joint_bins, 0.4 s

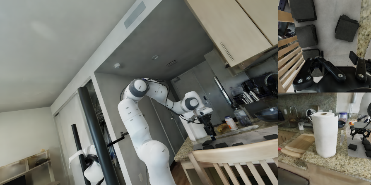R joints -2 -7 6 -138 0 131 64, 479 38 45, 0 -1 -100, 87 49 0, 75. Camera -203 -599 346, 41 89 22, 87 -31 -38

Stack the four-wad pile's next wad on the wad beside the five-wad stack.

134 134 138 130 127 132 156 211
